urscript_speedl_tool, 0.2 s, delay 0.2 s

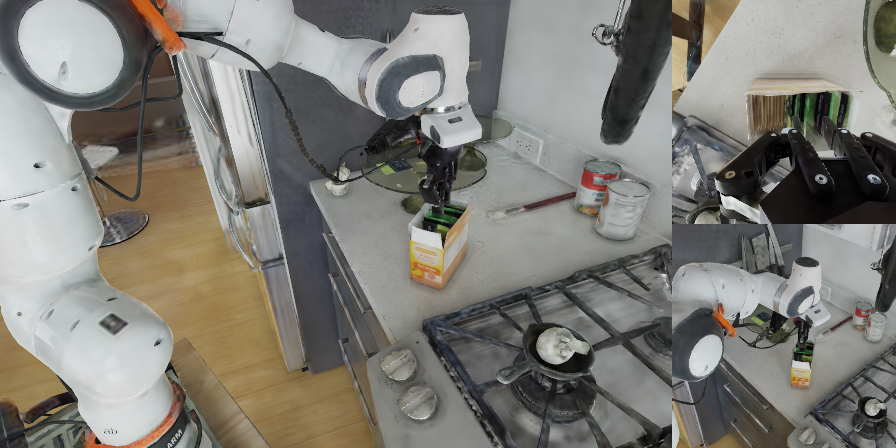R 160 424 673, 8 99 10, 56 -13 82, 28. Camera 576, -6 55 83, 99 10 0

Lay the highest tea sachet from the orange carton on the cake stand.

speedl(in_tool([0.000, 0.000, 0.018, 0.00, 0.00, 0.00]), a=5)
rq_move(171)
